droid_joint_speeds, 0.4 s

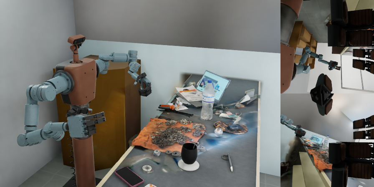R joints 96 -69 91 107 -36 -13 -45, 423 -479 254, 20 98 0, -97 20 15, 70, tips -74 -65 114, -91 -146 119, -68 -159 116, -14 -81 61, 5 -92 52. L joints -165 -37 -14 118 -25 -32 44, 412 152 196, -54 -83 -14, 75 -40 -52, 69, tips -75 69 111, -87 149 116, -63 161 113, -12 83 62, 8 92 54. Torso joints 261. Base. Head 0 21. Camera 1118 -1623 850, -34 88 -34, 93 36 0

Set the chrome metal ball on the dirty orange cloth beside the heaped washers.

[0.00, 0.00, 0.00, 0.00, 0.00, 0.00, 0.00, 0.50, 0.000, 0.000, 0.000, 0.000, 0.000, 0.000, 0.000, 0.000, 0.000, 0.000, 0.000, 0.000, 0.000, 0.000, 0.000, 0.00, 0.00, 0.00, 0.00, 0.00, 0.00, 0.00, 0.52, 0.000, 0.000, 0.000, 0.000, 0.000, 0.000, 0.000, 0.000, 0.000, 0.000, 0.000, 0.000, 0.000, 0.000, 0.000, 0.000, 0.050, 0.004, 0.004, 0.00, 0.00]
